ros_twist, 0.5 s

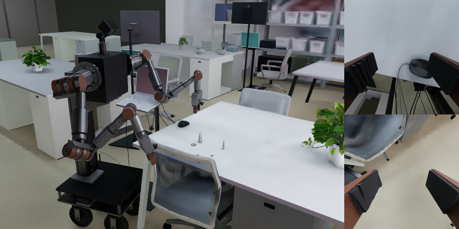R 469 -438 137, 34 7 -94, 61 -78 16, 65. L 459 449 110, 0 0 -100, -1 -100 0, 72. Camera 1027 -1680 875, -32 88 -34, 94 34 0

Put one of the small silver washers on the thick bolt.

right_twist: {linear: {x: 0.011, y: 0.098, z: 0.150}, angular: {x: 0.52, y: -0.28, z: 0.05}}
right_gripper: {position: 0.050}
left_twist: {linear: {x: 0.000, y: 0.000, z: 0.001}, angular: {x: 0.00, y: 0.00, z: 0.00}}
left_gripper: {position: 0.071}
